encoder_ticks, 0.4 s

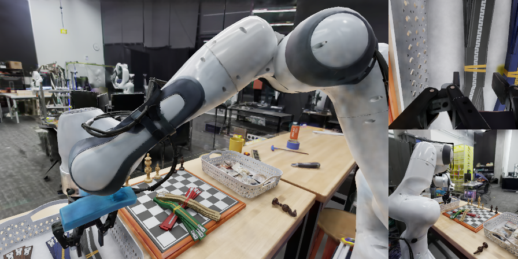R joints 25 27 16 -105 -9 132 45, 498 410 32, -2 1 -100, 1 100 1, 42. Camera 58 498 443, 70 -67 -24, -68 -73 6
2332,2356,2227,854,1948,3551,2562,42

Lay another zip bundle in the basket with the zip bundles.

2335,2367,2222,862,1931,3561,2584,51
